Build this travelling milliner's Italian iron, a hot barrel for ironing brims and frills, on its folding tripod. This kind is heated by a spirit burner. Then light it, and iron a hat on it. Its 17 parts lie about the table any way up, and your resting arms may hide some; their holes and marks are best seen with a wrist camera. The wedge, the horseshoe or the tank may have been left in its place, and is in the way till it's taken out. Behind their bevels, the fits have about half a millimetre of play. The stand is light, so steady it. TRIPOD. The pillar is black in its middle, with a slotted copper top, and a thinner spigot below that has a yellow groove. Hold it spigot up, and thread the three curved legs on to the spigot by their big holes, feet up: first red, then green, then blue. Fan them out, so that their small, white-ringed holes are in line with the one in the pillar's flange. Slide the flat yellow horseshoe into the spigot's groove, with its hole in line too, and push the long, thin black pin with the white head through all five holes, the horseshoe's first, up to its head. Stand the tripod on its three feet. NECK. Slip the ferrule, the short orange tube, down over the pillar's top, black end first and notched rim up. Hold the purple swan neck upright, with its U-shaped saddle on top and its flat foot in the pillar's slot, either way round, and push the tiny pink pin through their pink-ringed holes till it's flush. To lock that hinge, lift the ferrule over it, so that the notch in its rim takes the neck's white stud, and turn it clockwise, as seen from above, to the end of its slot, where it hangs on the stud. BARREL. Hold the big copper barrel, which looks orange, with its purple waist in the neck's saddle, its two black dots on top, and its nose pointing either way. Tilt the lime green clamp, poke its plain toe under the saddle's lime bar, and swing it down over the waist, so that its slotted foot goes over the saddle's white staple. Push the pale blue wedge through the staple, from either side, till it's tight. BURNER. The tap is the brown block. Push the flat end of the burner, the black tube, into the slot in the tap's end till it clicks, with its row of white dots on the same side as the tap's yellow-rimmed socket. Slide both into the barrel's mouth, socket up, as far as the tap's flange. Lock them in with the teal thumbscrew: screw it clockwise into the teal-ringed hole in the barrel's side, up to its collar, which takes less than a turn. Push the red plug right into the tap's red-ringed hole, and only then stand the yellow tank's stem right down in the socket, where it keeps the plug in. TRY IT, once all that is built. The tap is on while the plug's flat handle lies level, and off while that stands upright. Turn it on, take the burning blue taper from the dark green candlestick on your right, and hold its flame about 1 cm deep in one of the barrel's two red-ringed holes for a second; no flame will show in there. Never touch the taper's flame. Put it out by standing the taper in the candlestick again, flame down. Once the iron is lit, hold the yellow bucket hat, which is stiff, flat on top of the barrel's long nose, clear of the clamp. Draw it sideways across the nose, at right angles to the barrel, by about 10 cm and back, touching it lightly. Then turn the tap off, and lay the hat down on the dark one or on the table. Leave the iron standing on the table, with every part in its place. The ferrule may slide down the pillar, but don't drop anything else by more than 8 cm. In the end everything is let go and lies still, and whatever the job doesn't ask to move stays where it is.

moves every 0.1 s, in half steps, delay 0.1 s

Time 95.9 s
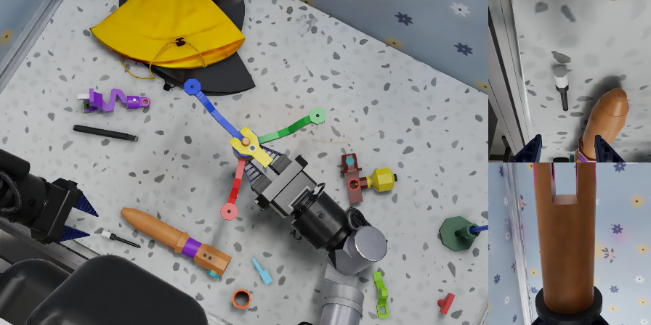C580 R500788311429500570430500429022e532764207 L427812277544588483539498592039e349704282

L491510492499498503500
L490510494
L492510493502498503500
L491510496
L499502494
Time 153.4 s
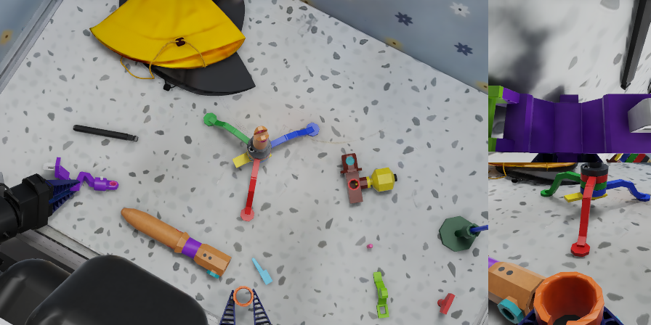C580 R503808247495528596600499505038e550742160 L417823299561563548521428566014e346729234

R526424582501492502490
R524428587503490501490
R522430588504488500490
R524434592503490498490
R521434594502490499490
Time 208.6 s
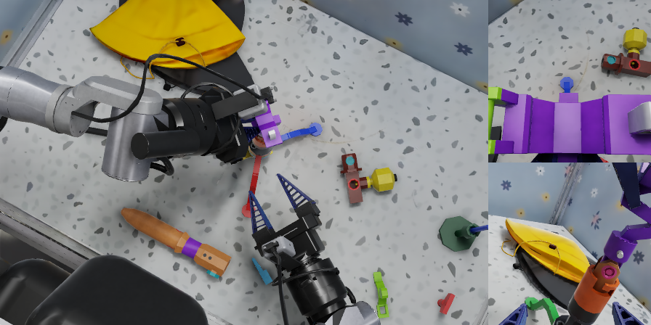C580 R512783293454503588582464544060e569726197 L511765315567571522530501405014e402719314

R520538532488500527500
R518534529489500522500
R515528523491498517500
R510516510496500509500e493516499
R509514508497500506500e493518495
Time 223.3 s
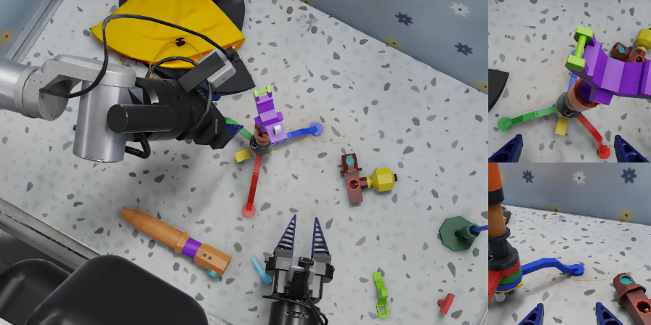C580 R533795277513519597599499486037e559738171 L497755318556579523558482421065e397712315

R526516469493496499500 L493510508489488501500
R526516469493494499500 L492512507489488501500
R534520458490492503500 L490516506487484501500
R548524447488494500500 L486518508483480503500
R526516469493496499500e503476485 L490512503489488501500
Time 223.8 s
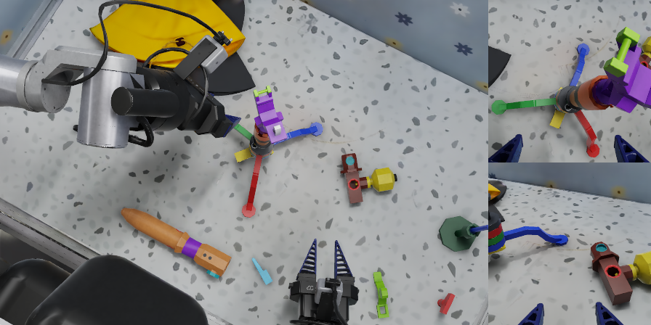C580 R543800265507528596600499493037e564725167 L495759321552583520570472435065e397714314

R528516468493496499500 L492512502489488501500
R538518458492494502500 L488518502485482502500
R551526448488494500500 L486522503483480503500
R530518467493496499500 L491514500489490501500
R529514470493496499500 L490514499489490501500
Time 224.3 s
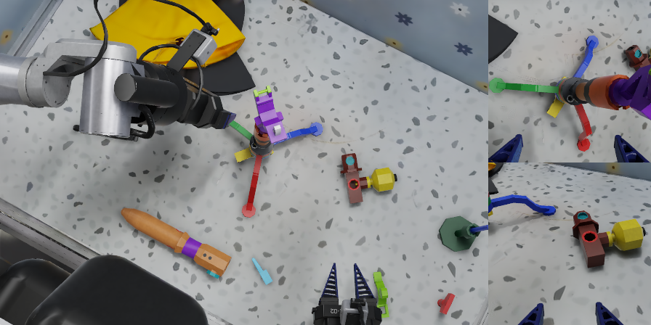C580 R552805255503534594600499497037e566717164 L492762322549585518578467447065e396715314

R538518458491494500500 L486520499485482502500
R551524448490494499500 L481524499482480501500
R530516472493496499500 L488514500489488501500
R532514471493496499500 L488514500489488501500
R539516460492494502500 L484520495487484501500
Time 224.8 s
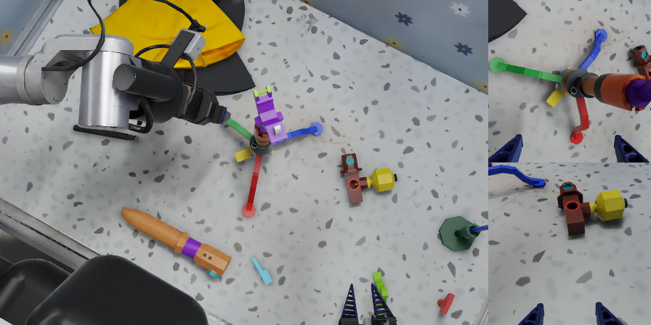C580 R559808246498540592600500502037e567713164 L490765322546587515584462461065e395717313

R553522447490494499500 L481526495483480503500
R532514471495496498500 L488516495489488501500e495516496
R532514471493496499500 L488516495489488501500e494518494
R537516461491494500500 L483522491485484502500
R552522450489494497500 L479526491482482501500
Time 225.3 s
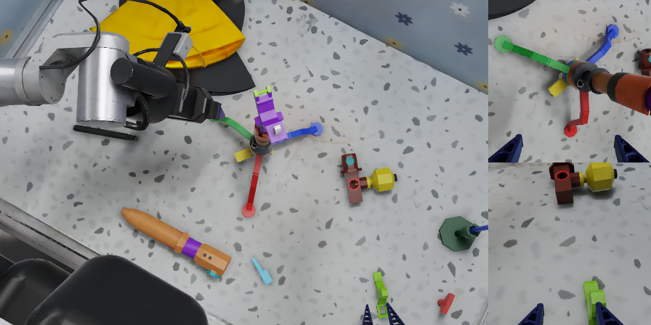C580 R569813235492548588600501508037e567711165 L486770320544589510589459480065e393720312

R532514471495496498500 L486516496489488501500
R512504493 L482522492487482501500
L472532483478474501500
L465542478474472503500
L467540477476472502500
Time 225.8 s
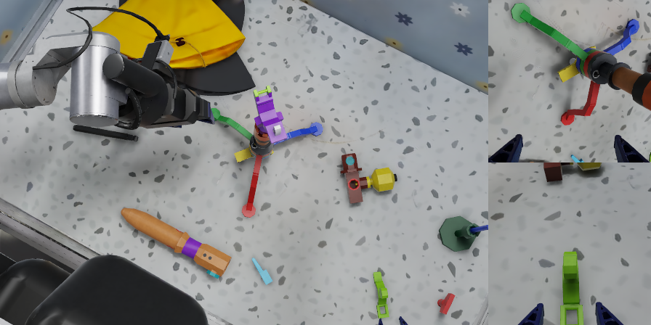C580 R573815231491550586599501510037e567711165 L481776318542591504591458502065e388723310

L465542471474472503500
L463544471474470503500
L462544469476470502500
L461544464474472503500
L460546461473472501500
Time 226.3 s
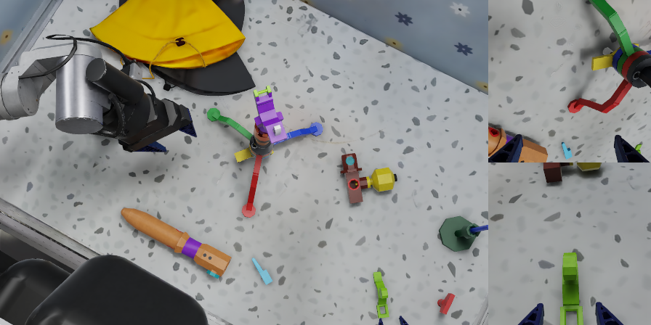C580 R573815231491550586600501510037e567711165 L472787311540591495586464536065e380727305

L459548459475470500500e457526460
L473530472485484502500e475520475
L476528470485486502500
L469536462480478502500
L469534465483482503500
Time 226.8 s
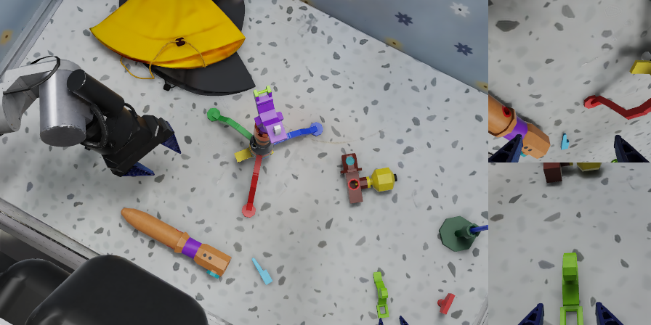C580 R573815231491550586600501510037e567711165 L465796303542590487576473559065e371731298

L471532466485484502500
L466538460482478501500
L467536461483482503500
L468534460485482502500
L467536459485480502500
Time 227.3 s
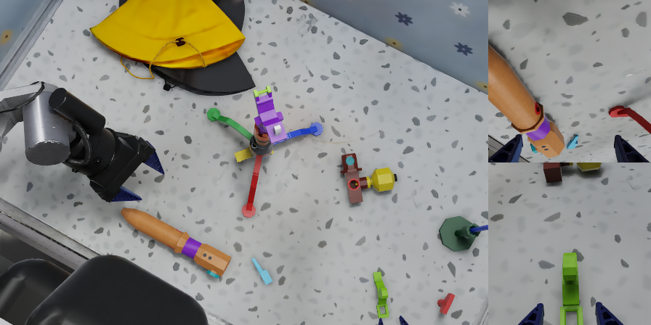C580 R573815231491550586600501510037e567711165 L457804294544588481565484574065e364733290

L464538456483482503500
L481522474489490501500e484510472
L484516479492492502500e488510475
L484518479491490500500
L482518476491490500500
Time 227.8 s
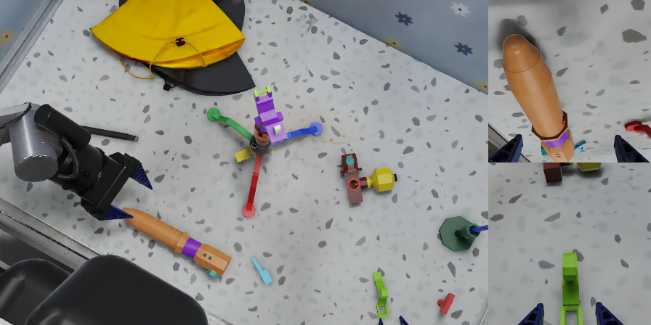C580 R573815231491550586600501510037e567711165 L451812286545586477555493583065e358735282

L487514482494492501500
L489512485496494500500
L492510486496496500500
L492508486496496500500
L493508488496496500500
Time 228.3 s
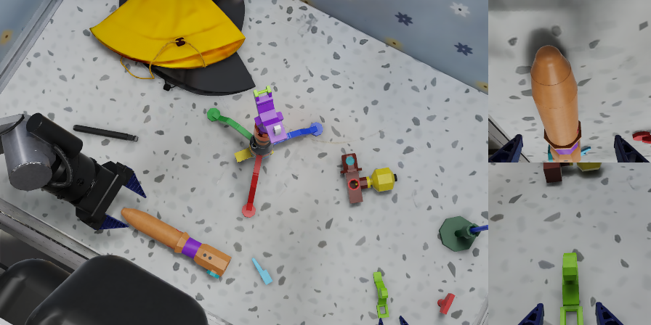C580 R573815231491550586600501510037e567711165 L448814283546586476551496586065e356735279

L493508488496496500500
L494508490496496500500
L495506491
L497504495
L500502496
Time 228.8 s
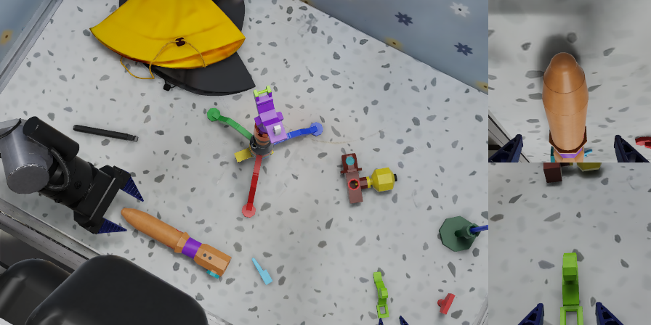C580 R573815231491550586600501510037e567711165 L447816282547585476548499587065e356735277

L500500496
L500500496
L500500496
L500500496
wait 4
R498514522 L511522491
R498524540 L522540485
R497522543 L523540487
R501512522 L512522498
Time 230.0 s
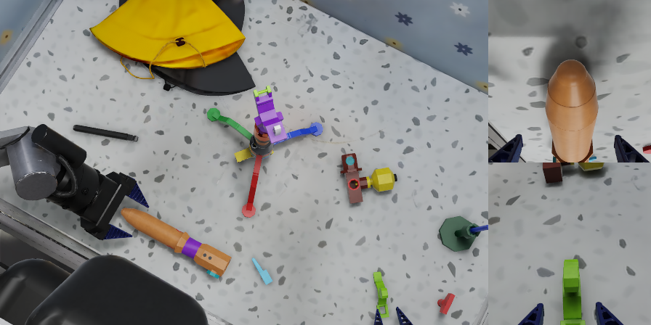C580 R572818236491550586599501510037e568714167 L450821279547585475548499588065e357739276

R499510519 L509518500
R500512521 L512522500
R498510522 L512520498
R500508516 L509516500
R501508513 L507514501
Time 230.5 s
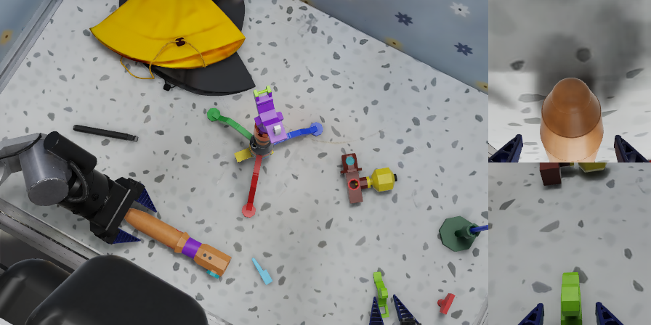C580 R572821241491550586600501510037e568717169 L453826277547585475548500588065e360744275

R501506513 L507512501
R501506511 L507510501
R501506511 L505512502
R500508512 L505512502
R499504507 L504506503
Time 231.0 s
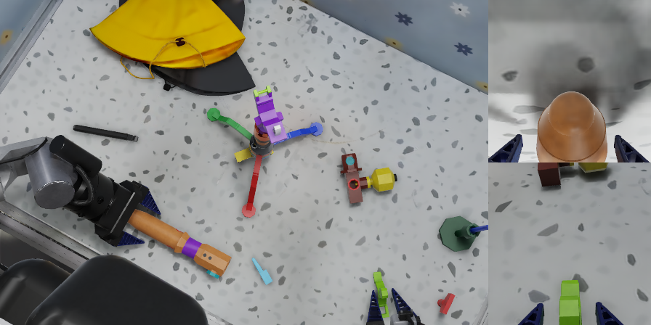C580 R571823245491550586599501510037e568719170 L454829276547585475548500588065e362746274

R501500502499500498463 L502502503500500500460
R502500499499500498463 L500500504500500500460
R502500499500500500478 L500500504500500500460
R502500499500500500490 L500500504502500499462
R500500500500500500490 L500500504502500499461
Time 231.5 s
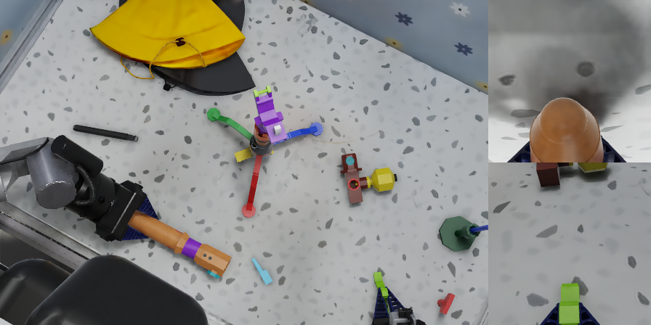C580 R572823245491550586600501510011e568720170 L455829276547585475548500588040e363747274

R500500500500500500490 L499500503500500500461
hold
hold
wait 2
R498454501 L501452502
R497406504 L502404503
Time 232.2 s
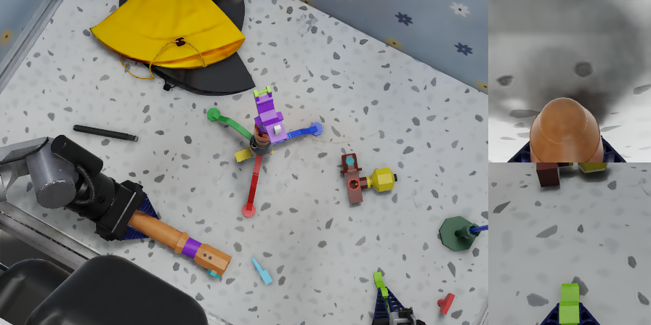C580 R571821245491550586600501510011e568718170 L454828277546585474548500588040e362746275

R478396531 L518380508503494496490
R456410552500502500490 L525384511502490499490
R443416566 L528386517502488499490e500482521
R441420570499502503490 L533384523502486499490e508486526
R440422573 L534384524502484499490
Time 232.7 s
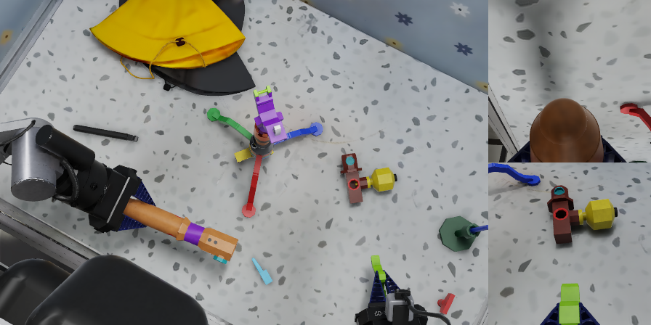C580 R563797256495552585600500507011e569698168 L459797281547586479537502593040e360736283

R437422572501502502490 L535386526503486498490
R439422571498502501490 L536388528503484498490
R436420573498502501490 L538388531503482498490
R432410580498500501490 L542390534504480500490
R429406581496500500490 L543392535504478500490e568472567
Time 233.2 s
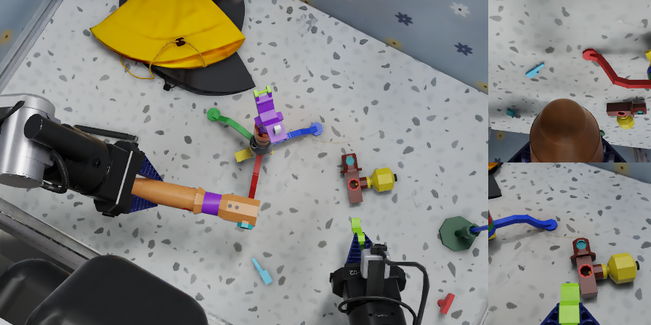C580 R552780273498553585600500503011e569692171 L467769288549587489519502598040e369729296

R426398581487496501490 L547394538504476500490e577466567
R421392579478490498490e512474562 L551396542502474499490
R420382575466484496490e510464579 L556402546503472501490
R414374571456476495490e509460601 L560408549503468501490
R420398550462476498490e506464584 L538446527502482499490
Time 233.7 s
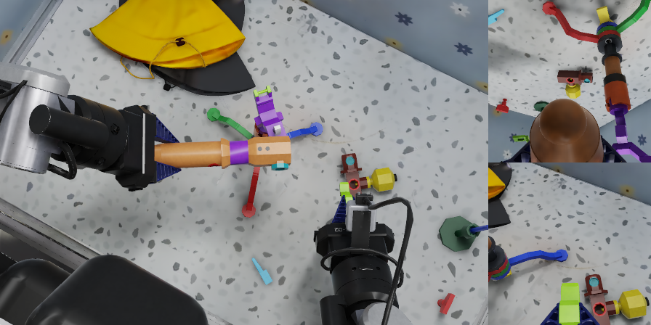C580 R546766285500559580600499501011e571689179 L478746298548588501495501600040e386719310

R413394545459472500490e503464595 L532474523502484499490e527454515
R412390543458470499490e499464608 L536482530499476503490e534450515
R420392541461470499490e493468614 L542474538503476501490
R430394542463474500490e486468618 L534508527501482502490
R447402544469480499490e477472614 L525540520501484502490
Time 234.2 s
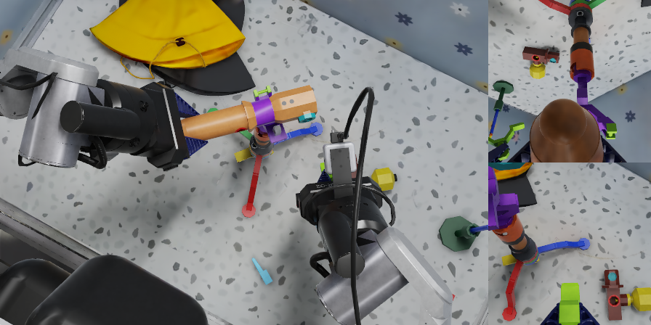C580 R535750293491580559599499515011e571684197 L487739307546588512475500597040e397709315

R472424544482490496490 L520550514499486503490e507504501
R483442535480492497490 L512528505498494501490e500492500
R480442534478492498490 L503506505
R481444536483494498490 L504498503
R489464522490496499490
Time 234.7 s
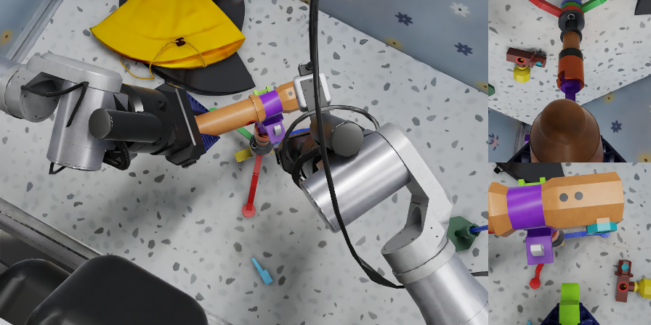C580 R527733302487591539596502527011e563678221 L490746309544589515468500595040e399709315

R493472516490498499490
R492474514488496500490 Le496486500
R487472517491496500490 Le496486500
R493478513493498499490
R494482510495498498490
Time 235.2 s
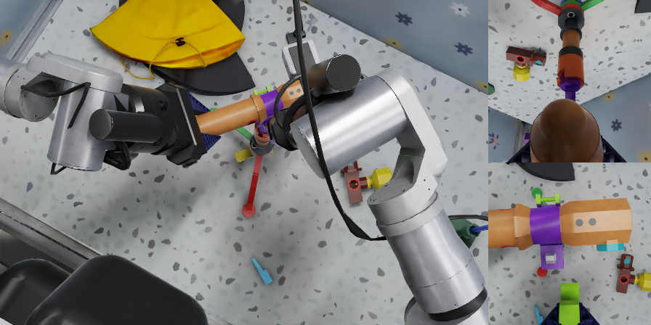C580 R524725306487595530595504530011e555675232 L491746309544588515468500595040e399708315

R496486509495500498490
R495488507495498498490
R497490506
R497490506496500500490
R496490505494498501490
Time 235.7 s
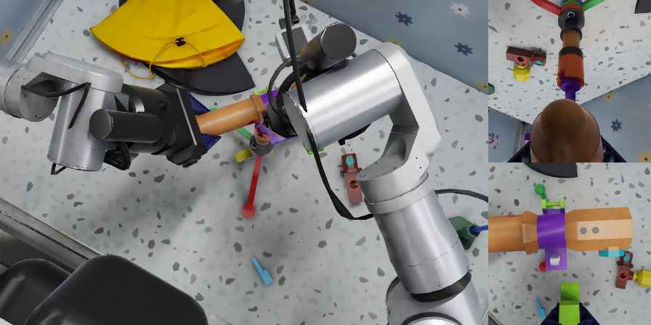C580 R522722308487596525595504532011e550673237 L491746309544588515468500595040e399708315

R497492504
R501496502
hold
hold
hold
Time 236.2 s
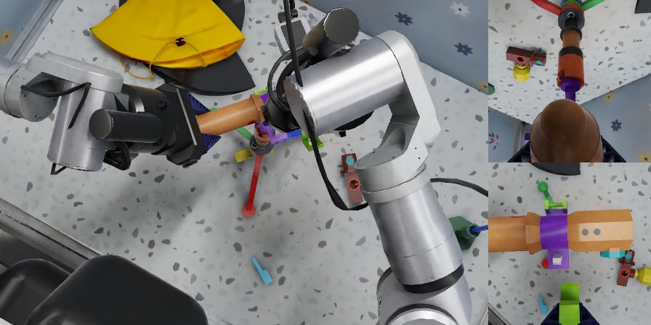C580 R522721309487596523594505532011e547672239 L491746309544588515468500595040e398708315

L499512498
L499520498501502502490
L497526499
L499520498
L498518497
L500516496
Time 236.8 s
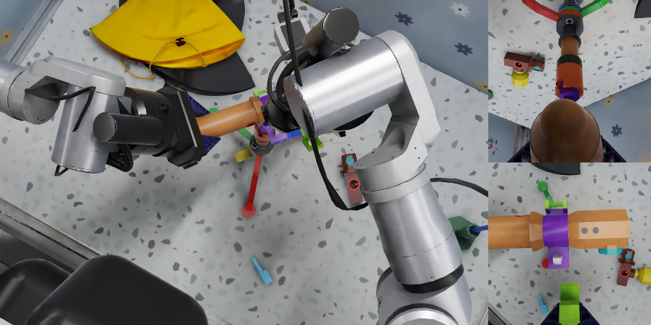C580 R522721309487596523594505532011e547672239 L491750310544589515468499595040e398709315

L499516498
L501514497
L501514497
L500508496
L498504497
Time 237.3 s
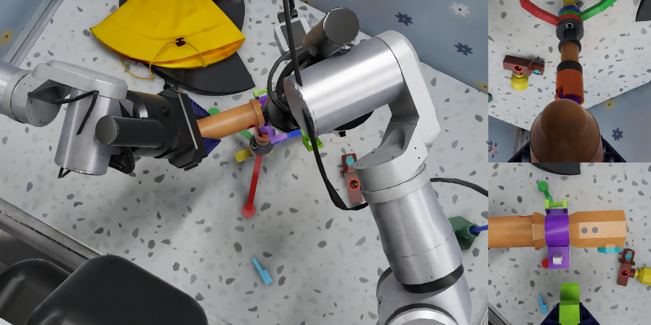C580 R522721309487596523594505532011e547672239 L491753309544589515468499595040e397711315

hold
hold
L500506500
L500510500
L499512498
L499512498
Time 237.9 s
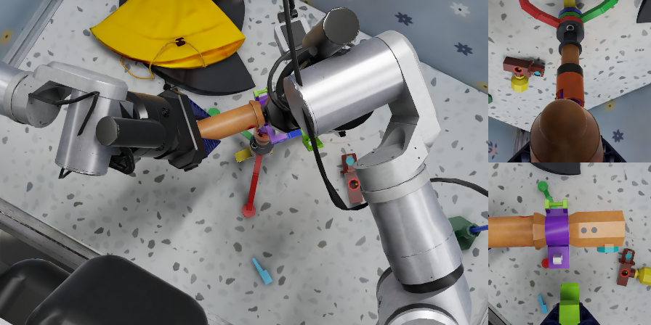C580 R522721309487596523594505532011e547672239 L490754309544589515468500595040e397712315

L499514498
L499514498
L499508498
L499506498
L499504498
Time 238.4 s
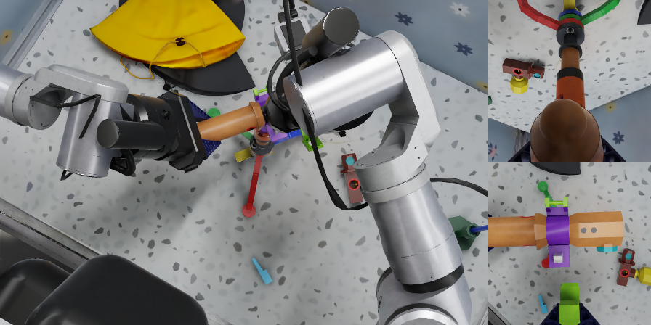C580 R522721309487596523594505532011e547673239 L491756309544588515469500595040e396713315

L499504498
L499504498
L499504498
L500500500
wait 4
R487522517
R473542534
R471552537497500499490
R482536529
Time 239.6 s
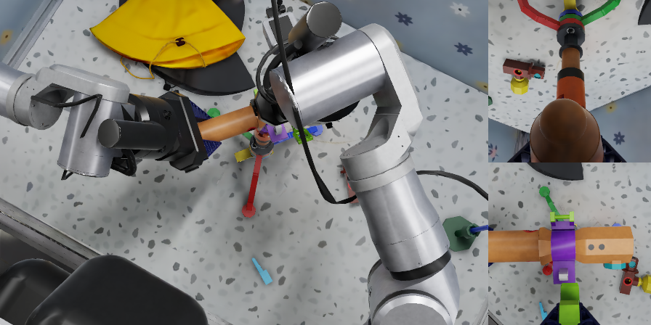C580 R518726313487596523594505533011e545674242 L491756309544589515469500595040e397713315

R488532523
R491532521
R489532518
R492526514
R495520512
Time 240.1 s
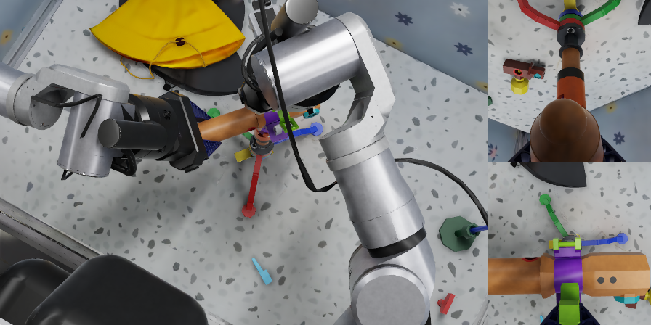C580 R514735319487597522594505533011e541678247 L491756309544589515469500595040e397713315

R497516511
R496514509
R497514506
R497514506
R498512508
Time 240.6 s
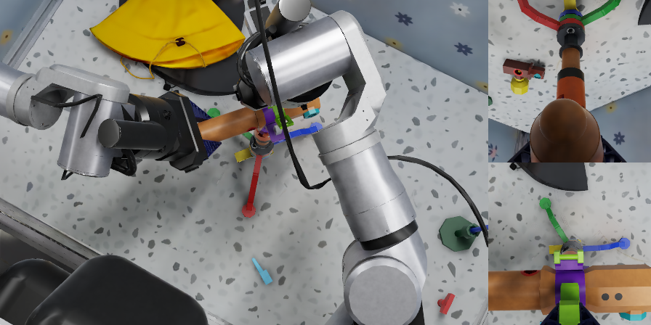C580 R513738321487597522594505533011e539680249 L491756309544589515469500595040e397713315

R498510508
R500506504
R501504502
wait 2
R500506504
R497510506
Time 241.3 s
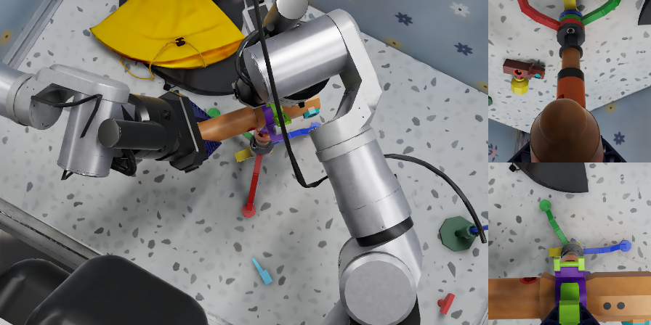C580 R513739322487597522594505533011e538681250 L491756309544589515469500595040e397713315

R495510507499498498490
R498506505
hold
hold
hold
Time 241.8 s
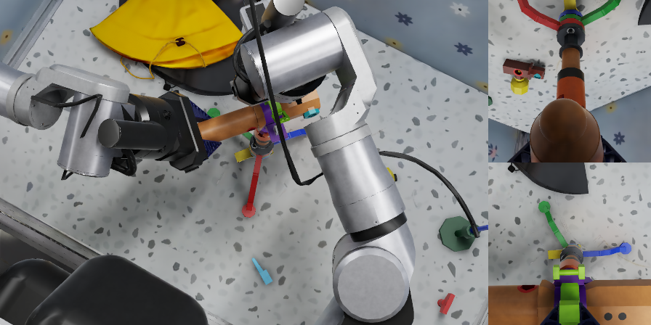C580 R512741323487597522594505533011e537682251 L491756309544589515469500595040e397713315

R499502503
R498506505
R497506504
R497508506
R496510509
R497508506
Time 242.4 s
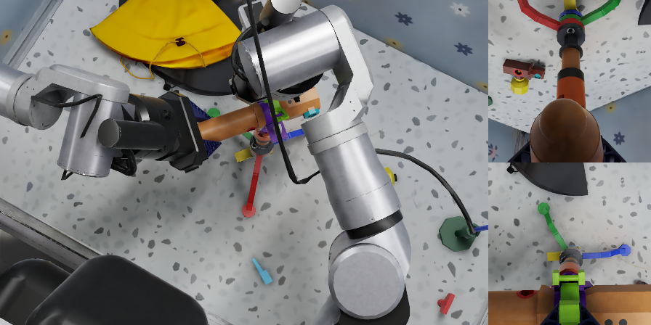C580 R512742324488597522594504534011e536682252 L491756309544589515469500595040e397713315

R498508505
R498510508
R498508505
R499504503
hold
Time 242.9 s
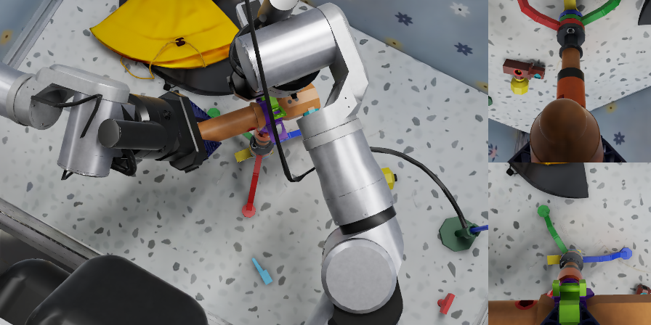C580 R511744326488597522594504534011e537683251 L491756309544589515469500595040e397713315

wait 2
R501502497515502506490
R502502495529502511490
R503502489535500513490
R500502488536500512490
R502502487536500512490
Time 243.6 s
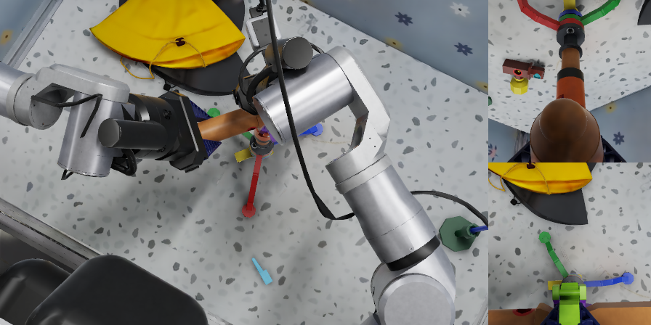C580 R512744325481589541595505532011e550685242 L491756309544589515468499595040e397713315

R501502486534500511490
R501500490520500507490
R501502490518500508490
R502500492526502510490
R502502487528502509490
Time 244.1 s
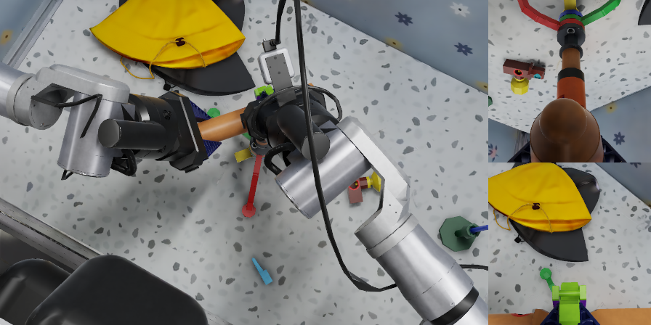C580 R512744323475574563594505533012e564689227 L491756309544589515469500595040e397713315

R502504487526502509490
R500506488524500510490
R501506490521500509490
R501506490518502508490
R500508491518502508490
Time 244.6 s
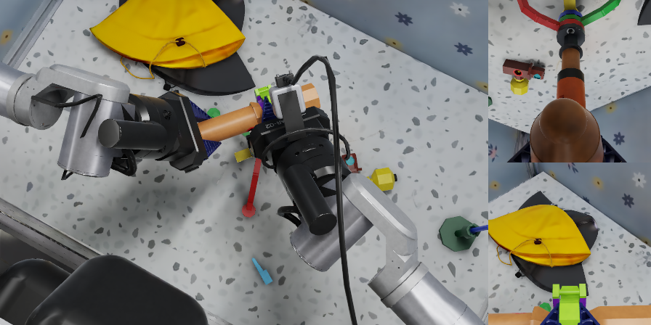C580 R513745321470553579595504532011e570695214 L491756309544589515469499595040e397713315

R501506493510500506490e509530479
R500504496
hold
hold
hold
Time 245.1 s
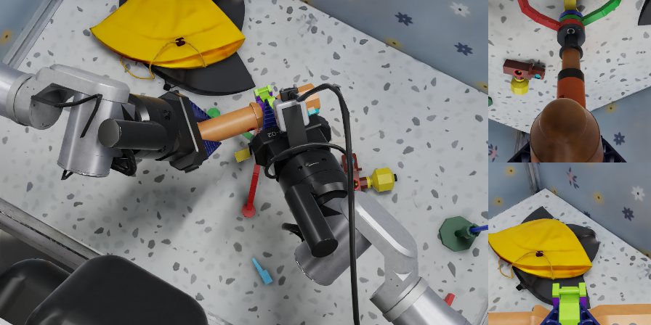C580 R513745321469548582594505533011e572699210 L491756309544589515469500595040e397713315

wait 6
R500502500500500500516
R500502500500500500516
R500500500500500500512
R499494503
R499494503
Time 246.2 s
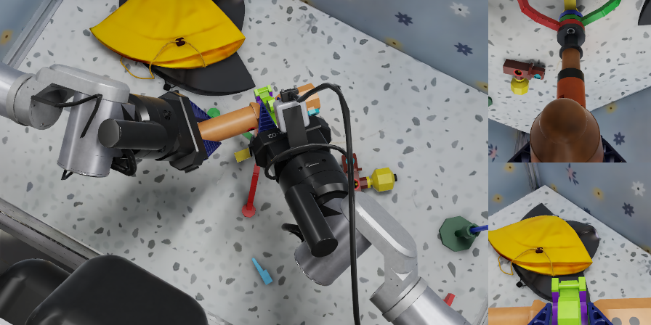C580 R513746320469549581594505532026e572700210 L491756309544589515469500595040e397713315

R499494503
R500496500
hold
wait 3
R510486476
R518472451
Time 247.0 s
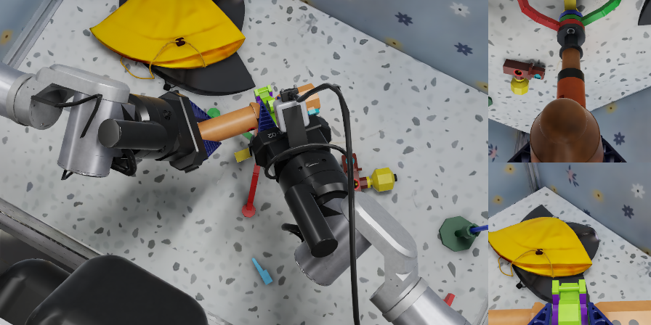C580 R514745319469549582594505532026e572699209 L491756309544589515469500595040e397713315

R522466442
R510478460
R504510463491500496516
R501536449484500495516
R504546442481500495509
